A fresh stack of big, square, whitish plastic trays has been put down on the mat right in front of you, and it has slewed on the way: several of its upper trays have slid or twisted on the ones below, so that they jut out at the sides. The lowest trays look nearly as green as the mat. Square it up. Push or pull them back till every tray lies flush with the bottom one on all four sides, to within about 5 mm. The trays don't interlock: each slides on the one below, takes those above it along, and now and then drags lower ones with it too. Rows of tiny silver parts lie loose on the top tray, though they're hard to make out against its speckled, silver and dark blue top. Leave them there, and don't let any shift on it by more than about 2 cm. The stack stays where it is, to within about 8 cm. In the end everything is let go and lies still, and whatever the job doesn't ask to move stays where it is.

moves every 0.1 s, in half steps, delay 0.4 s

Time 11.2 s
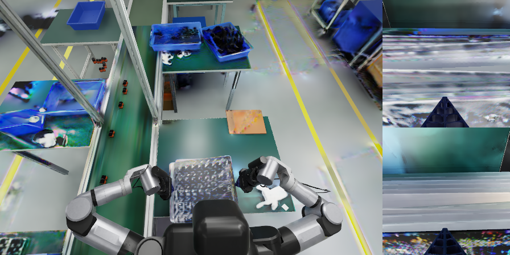C560 R562766305476597499502500400000e631704263 L473766299524597501496500600000e401677265

R514510501500500502500 L488510499498498496500
R508522501500500506500 L494522502500498494500
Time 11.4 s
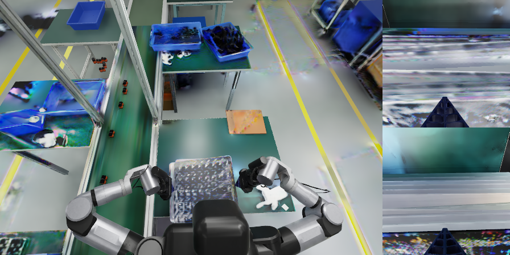C560 R562766305475597499503500400000e631704262 L473766299525597501496500600000e400677264

R506530500499502510500 L494534500501498492500
R498528500499502508500 L500532498499498492500
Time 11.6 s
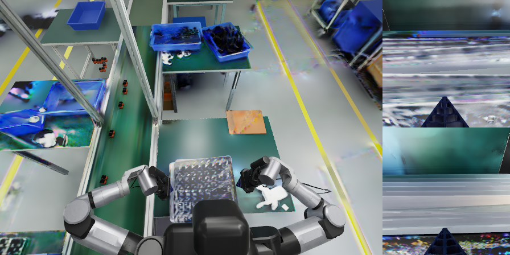C560 R564766305474597499503500400000e632703260 L471766299525597501497499600000e399677262

R490522499500502506500 L506524500498498494500
R478510498 L520512502
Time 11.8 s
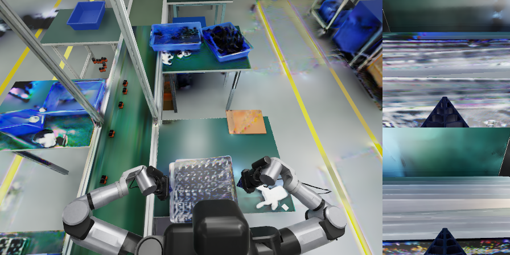C560 R565768305473596499504500400000e633703259 L470767299527596501496500600000e399677261

R470502498 L530502502
R476494500 L524496502
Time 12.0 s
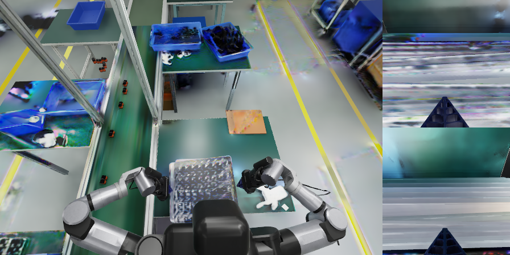C560 R565771305470595499503500400000e633705257 L470771299530595502496500600000e398679260

R486492501 L514492501
R486492501 L512490505
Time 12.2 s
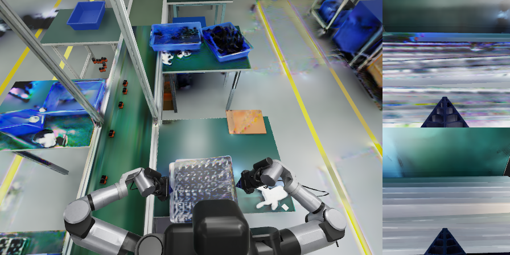C560 R564773305468595499503500400000e633706257 L471773299532595502495500600000e398680261

R484492501 L509490511502504498500
R484494499502502504500 L507492519502506496500
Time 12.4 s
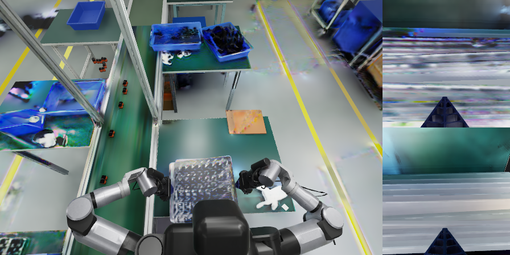C560 R562773305468595499502499400000e632707258 L473773299532595501494500600000e399680263

R482494501502506504500 L506494523502506496500
R482494501502506504500 L506494525500506496500
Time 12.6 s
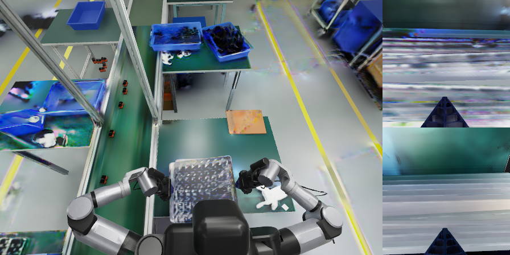C560 R562773305469595499502499400000e632707259 L473773299531595501494501600000e399680264

R482494503502506504500 L506494525500508496500
R482494503502504504500 L506494523502506496500
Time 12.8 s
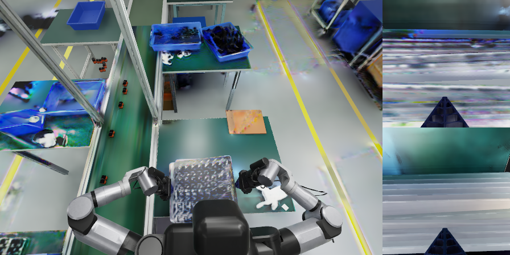C560 R561772305470595499502499400000e632708259 L473773300530595501496501600000e400680264

R482494501500502504500 L509494519502504498500
R484494501 L509494511
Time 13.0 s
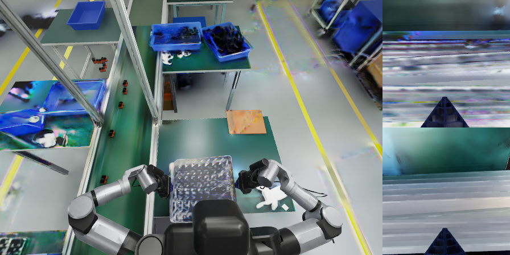C560 R561772305470595500499499400000e632708259 L472773302531595500498500600000e400680265

R486494501 L512492505
R488496501 L514492503
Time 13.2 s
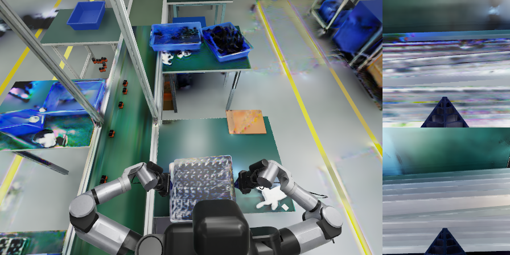C560 R560772305470595501497500400000e632708259 L472773304531595499500500600000e400681266

R488496499 L514492503
R488496499 L514492503
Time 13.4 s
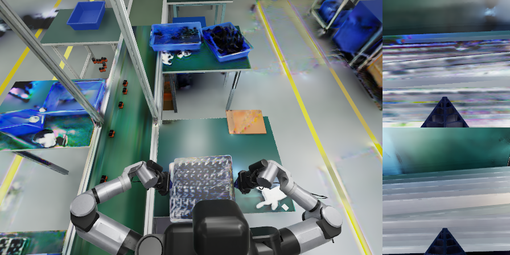C560 R560772305469595501496499400000e632708259 L471773305530595499501500600000e401681266

R488494499 L514492503
R488494499 L514492503
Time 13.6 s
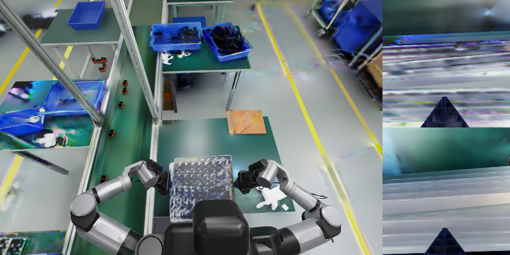C560 R560772305470595500496499400000e632708259 L471773305530595499501500600000e401681267

R488494499 L514494501
R488494499 L514494501
R488494499 L514494503
R488494499 L514494503
R488494499 L514494501
R488494499 L514492501
R488494499 L514492501
R490494501 L516494501
R492498499 L512498501
R494502500 L510502501
R508502501 L494502500
R522500502 L480502500
R526506500 L476508500
R518512499 L482512503
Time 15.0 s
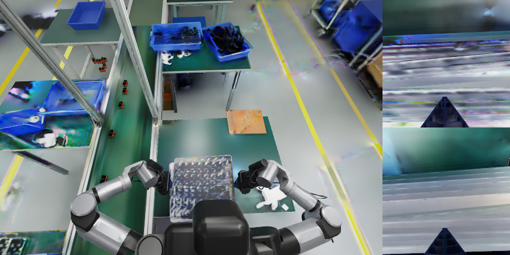C560 R560773305469595500496499400000e632708259 L471773306530595499501500600000e401681267

R502518500 L498518500
R494524502 L510522501
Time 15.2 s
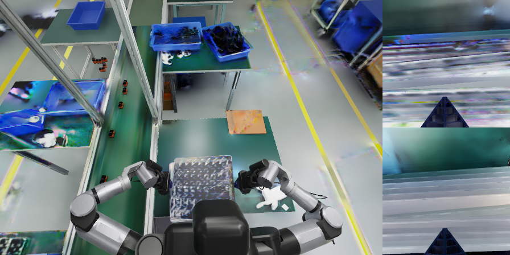C560 R561773305468595500497499400000e632708258 L470773305532595500502500600000e400681266

R476514500 L524514498
R468500501 L530502498
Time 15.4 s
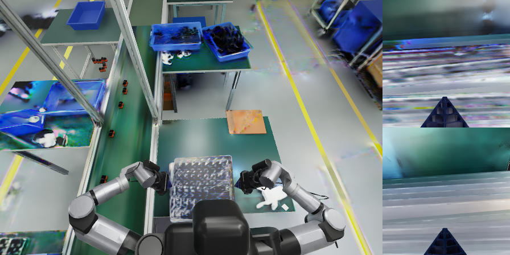C560 R563774305468595500497499400000e633707256 L468774306532595500502499600000e400681265

R474492502 L526494500
R484492501 L516492501
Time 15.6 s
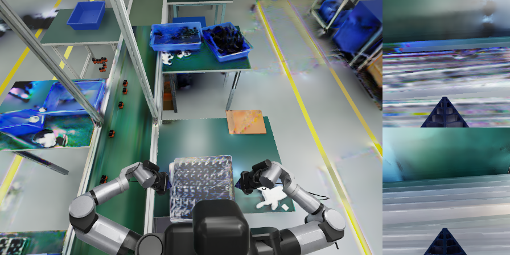C560 R563776305468595501497500400000e633708256 L468776306532595500502499600000e400682265

R482492503502496502500 L512490499
R478490504502494504500 L506490496500500496500
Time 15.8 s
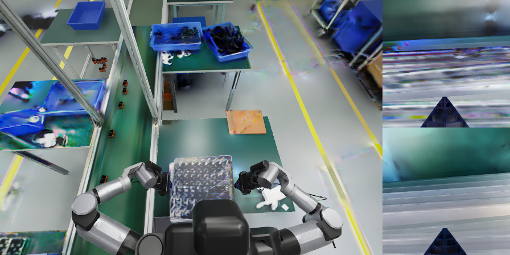C560 R561777305468595500496499400000e632710257 L471777306532595500501500600000e401683267

R471490508502494504500 L501492492500496496500
R467492509502492504500 L497494488500494496500
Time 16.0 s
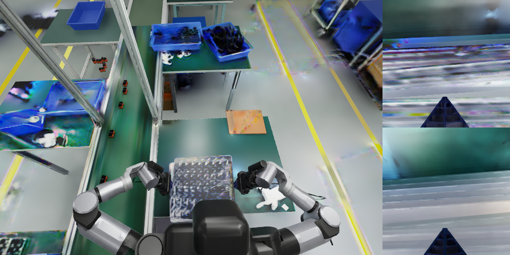C560 R560777305469595500496499400000e631710259 L472777306531595500501500600000e401683268

R465494511502490506500 L495494488500494496500
R465494511500490506500 L495494488502492496500
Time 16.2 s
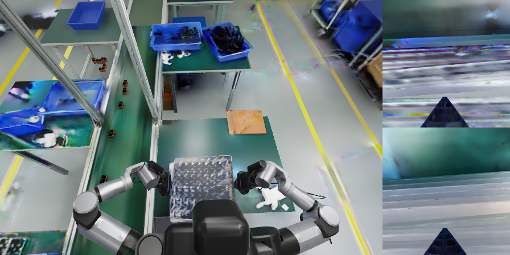C560 R560777305470595500497499400000e631711260 L471777305530595499501500600000e401683268

R469494510500492504500 L499494490502494496500
R471494508502494504500 L501496490500496496500
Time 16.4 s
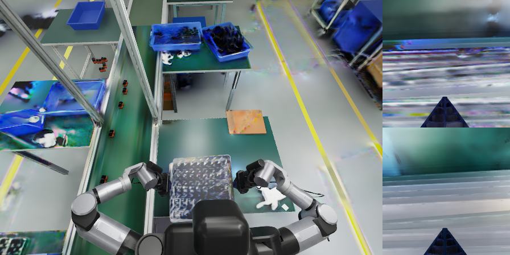C560 R558776306470595500499499400000e630712261 L470776304530595500499501600000e400682266

R478494504 L506496496
R482494501 L512494499
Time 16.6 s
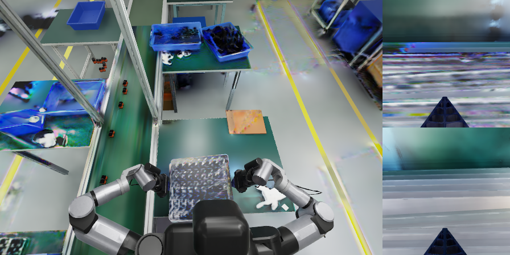C560 R556776307470595499502500400000e628713264 L468776303530595501496501600000e399682264

R486494499 L514494499
R486494499 L514494501
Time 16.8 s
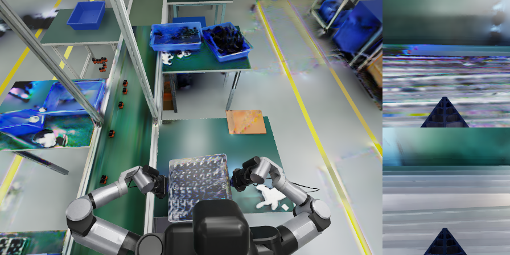C560 R554776308470595498504499400000e627714266 L466776302530595501494500600000e398681262

R486494499 L514494501
R486494499 L514494501
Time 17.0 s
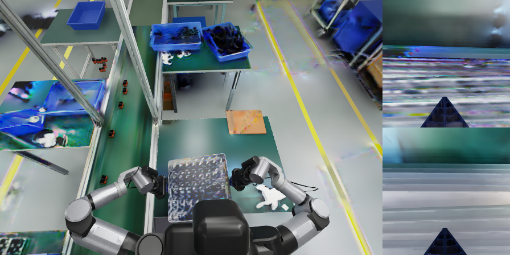C560 R553776309470595498505500400000e626715266 L465776301530595501493501600000e398681261

R486494499 L514494501
R486494499 L514494501
R486494499 L514494501
R486494499 L514494501
R486494499 L514494501
R486494499 L514494501
R486494499 L514494501
R486494499 L514494501
R486494501 L514494501
R490498501 L512498501
R492502499 L510502501
R506504500 L494504500
R520502502 L478502498
R522506500 L476506498
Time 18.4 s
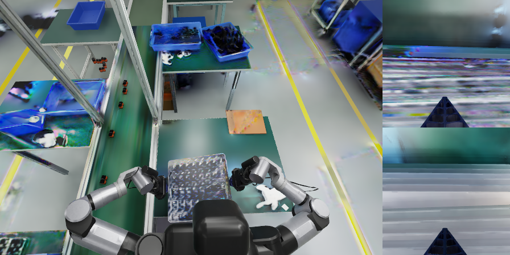C560 R554776309470595498505500400000e626715266 L465776301530595501493501600000e398681261

R516510501 L484512499
R508524501 L492526499
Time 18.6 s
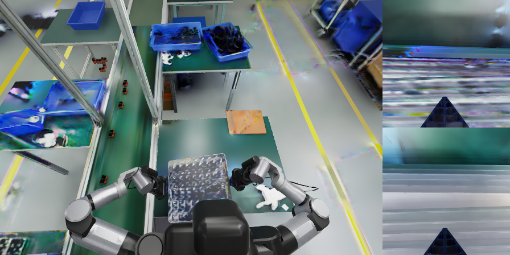C560 R554777309469595498506500400000e627715266 L466777301531595501493501600000e397681260

R508534503 L494538500
R498534498 L500534498500498500500
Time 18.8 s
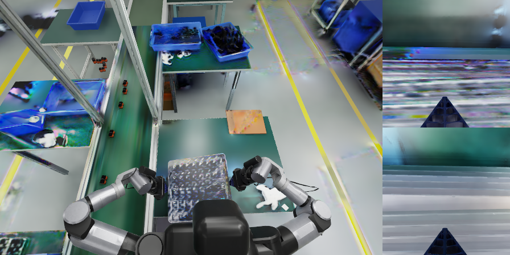C560 R555777309468595498506500400000e628714264 L464777301532595502494500600000e397681259

R492526497 L506526500
R478512498 L522512502
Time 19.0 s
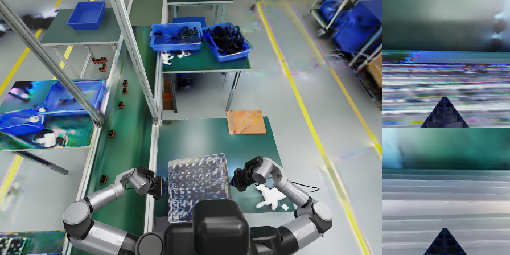C560 R557779309468595498506500400000e628715263 L462779301532595502493500600000e396681258

R468500497 L532502503
R472492498 L528492502
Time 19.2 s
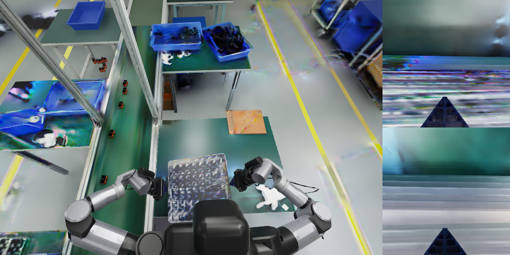C560 R557782309468595499506500400000e628716263 L462782301532595502493500600000e397682259

R482490499 L518490501
R486488499 L522488506
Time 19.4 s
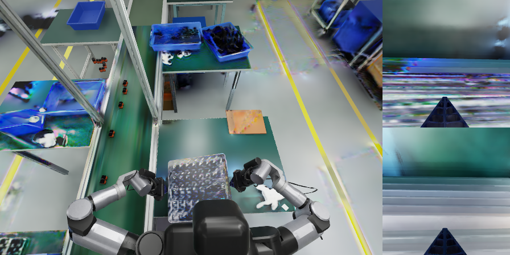C560 R556784309468595498506500400000e627717263 L463784301532595503492500600000e397684261

R490488497500500504500 L523488510502504496500
R496490498500504504500 L529490518502506496500
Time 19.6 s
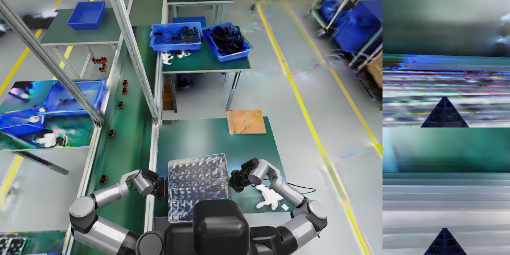C560 R554784309468595498505500400000e626718264 L465785301531595502492500600000e398684263

R500490496500506506500 L532490523502508496500
R500490496502504506500 L532490523502508494500
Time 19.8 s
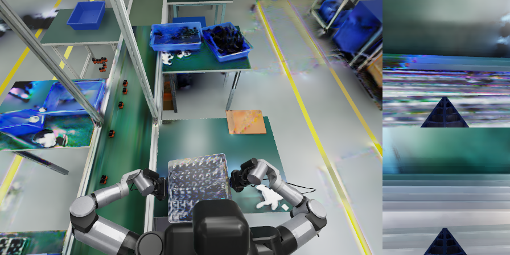C560 R554784309470595498505500400000e626718265 L465784301530595502492501600000e398684263

R496490498502504506500 L529490518502506494500
R490492499 L523492512
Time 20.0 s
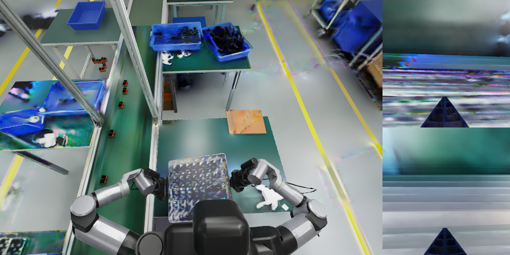C560 R555784309470595498504499400000e626718265 L466784302530595501493501600000e399684264

R486492501 L519490508
R484490501 L518490505
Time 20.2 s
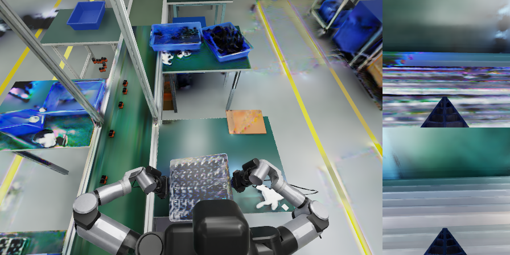C560 R557784308470595499502499400000e627717263 L468784303530595500495501600000e400685266

R484490501 L518490505
R484490501 L518490505
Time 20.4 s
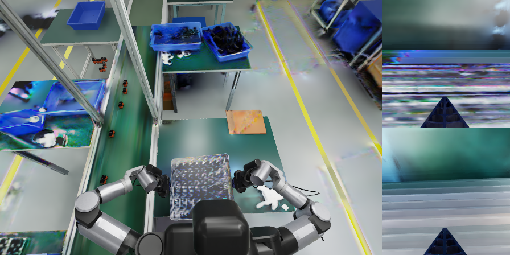C560 R558784308470595499500499400000e628717262 L469784304531595500497501600000e401686267

R484490501 L518490505
R484490501 L518490505
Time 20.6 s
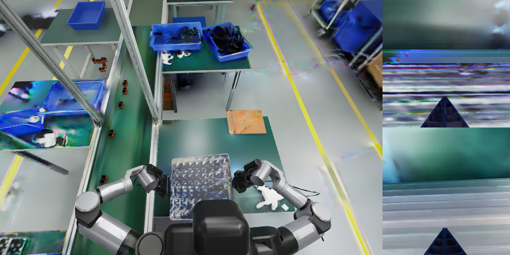C560 R558784308470595499500499400000e628717262 L469784305530595500497501600000e401686268

R484490501 L518490505
R484492501 L518490505
R482492501 L518490505
R482490501 L518490505
R484490501 L518490505
R484492501 L518490505
R482492501 L517492507
R482490503 L515492511
R486496501 L513496509
R490502501 L510502505
R506504500 L494502502
R520504500 L480502500
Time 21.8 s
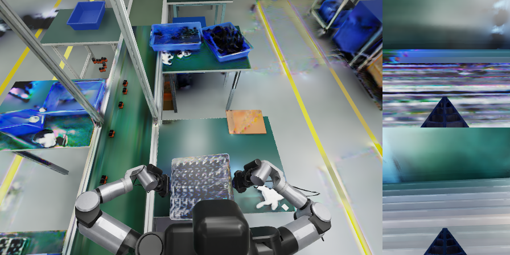C560 R558784308470595499500499400000e628717262 L469784305530595500497501600000e401686268

R536496501500502502540 L464494499500500498540
R542486501500502502540 L460488501500500498540
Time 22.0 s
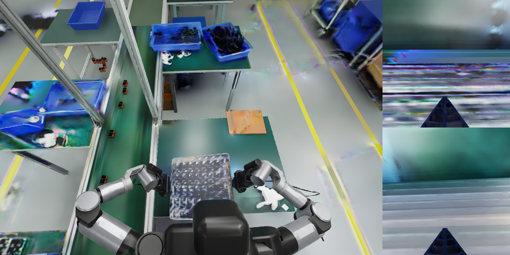C560 R558784308470595499500500400000e628717262 L469785305531595500497501600000e401686268

R550466504502502504540 L450468502500500496540
R560452503500502504520 L442452501500500496520
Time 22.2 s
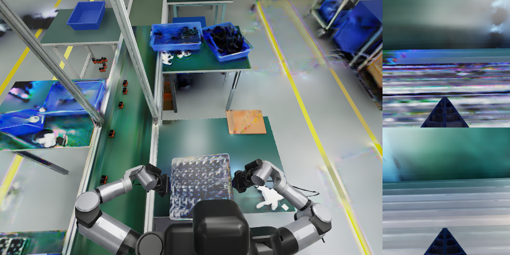C560 R558785308468595499501500400000e629716261 L468785305532595501498500600000e400686267

R562434505502502504508 L441432505500498494507
R556420503502500506500 L448420502501500492500
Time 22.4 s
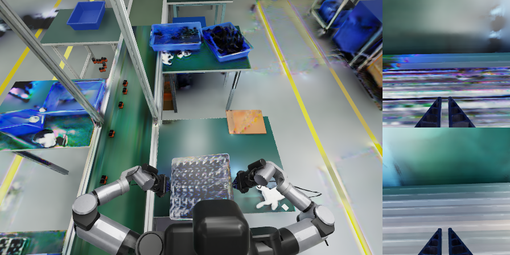C560 R562784308467594499501500400019e630714258 L465784305533594500498500600020e399685264

R548410504502500506500 L453410506502500494500
R542408505500502506500 L461406505502498494500
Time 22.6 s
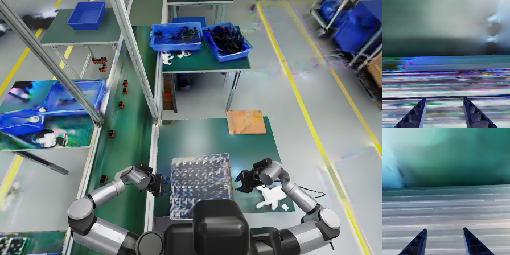C560 R567780308465594499501500400045e632710256 L459780305535594500499500600046e397683260

R534404505500500506500 L471402506503500492500
R528402504502500506500 L473400506503500492500
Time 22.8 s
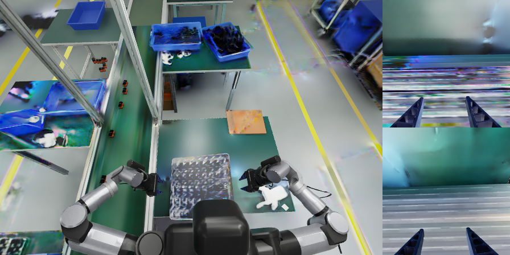C560 R572773308463593499501500400049e635704253 L454773304537593499499501600050e395680254

R522412506502502506500e501474492 L479410506502500494500
R518424503502502506500e500480498 L483422507
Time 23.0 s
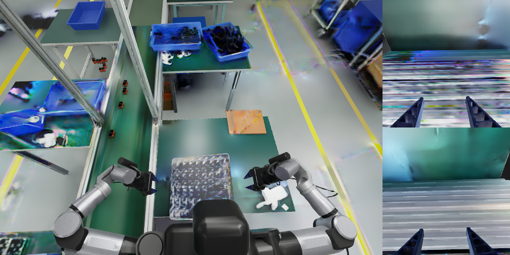C560 R577764308461592499501499400049e636698250 L449764304539592499499501600050e394676249

R510442505 L490442505502500496500
R508458503 L494456505
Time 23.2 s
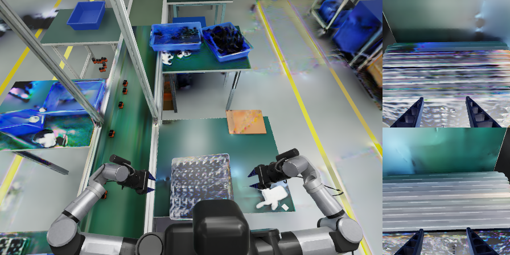C560 R580754308458591498502499400049e636694249 L447754304542591499499501600050e394674245

R504478502 L496478502
R502490502 L500490502
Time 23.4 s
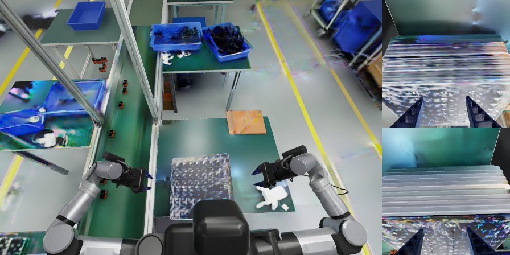C560 R582745308456590499501499400049e636691249 L445746304543590500499501600050e394672243

hold
hold
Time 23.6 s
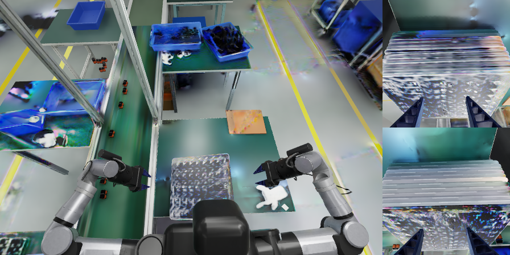C560 R583740308455589499501499400049e636689249 L444740305544590500499500600050e394671242

hold
hold
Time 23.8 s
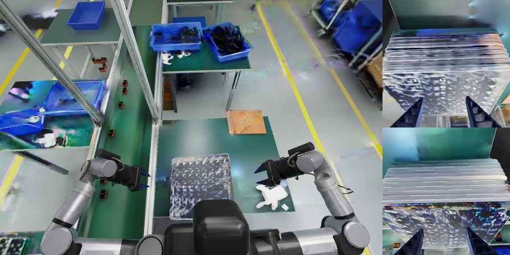C560 R583739308455589499501500400049e636688249 L443739305545589501499500600050e394671242

hold
hold
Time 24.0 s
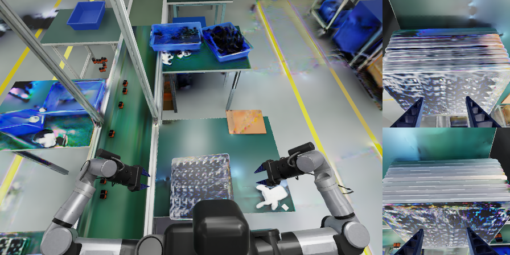C560 R583738308455589499501500400049e636688249 L443739305545590501499500600050e394671242

hold
hold
